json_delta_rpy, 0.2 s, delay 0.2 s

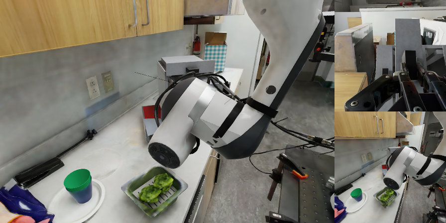R 476 -15 312, 22 -98 -1, 0 1 -100, 19. Camera 241 512 545, 53 -70 -47, -80 -59 -3

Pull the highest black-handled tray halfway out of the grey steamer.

{"arm": {"position": {"x": 0.6, "y": 3.1, "z": 0.0}, "rotation": {"roll": 0.1, "pitch": -0.4, "yaw": -0.4}, "grip": 0.66}}
